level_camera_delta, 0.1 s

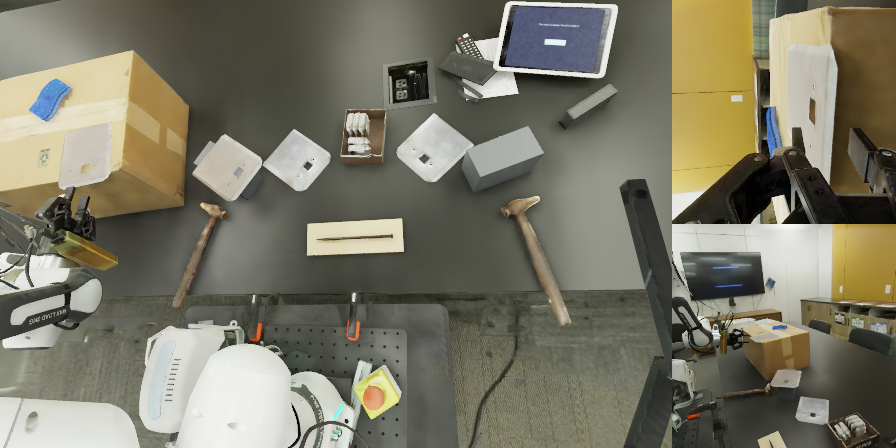R -752 673 306, -12 20 97, 2 98 -20, 38. Camera 954, -19 94 28, 98 20 0

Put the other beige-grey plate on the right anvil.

R489516513515500502499
